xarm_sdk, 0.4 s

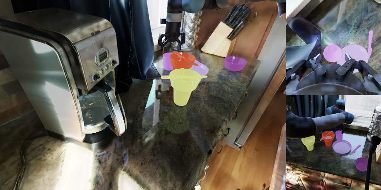R 710 -197 110, 0 0 -100, -56 -83 0, 85. Camera 260 529 431, 54 -59 -60, -74 -67 -1
arm.set_servo_cartesian([709.8, -196.6, 109.9, 179.8, -0.1, -34.1])
arm.set_gripper_position(849)

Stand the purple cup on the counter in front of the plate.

arm.set_servo_cartesian([711.6, -195.9, 83.6, 179.8, 0.2, -34.0])
